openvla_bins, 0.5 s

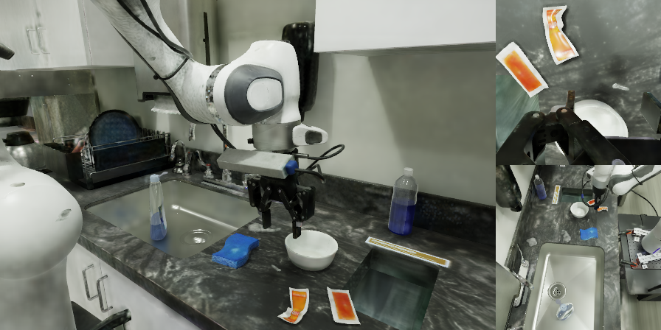R 66 128 612, 7 96 26, -76 -12 64, 68. Camera 422, -1 -96 -28

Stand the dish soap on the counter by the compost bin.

96 67 255 128 160 121 199
